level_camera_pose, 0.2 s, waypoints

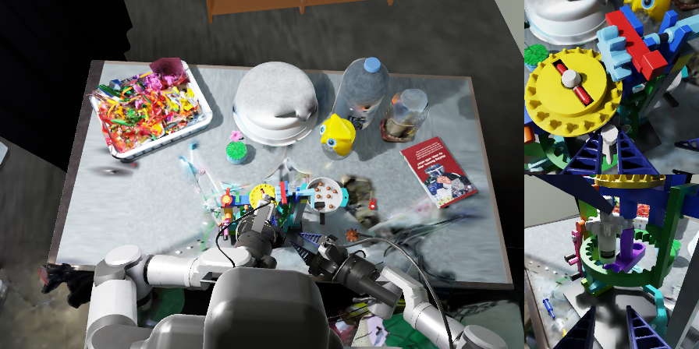R 118 1143 303, -81 22 55, 56 -1 83, 29. L 42 1075 348, 27 62 74, 94 -2 -34, 15. Camera 1326, 2 91 40, 100 -2 0
R530786326419522555556499583029 L510769337527562574594498466015

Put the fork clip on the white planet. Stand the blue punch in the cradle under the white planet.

L510769338530562573593498463000
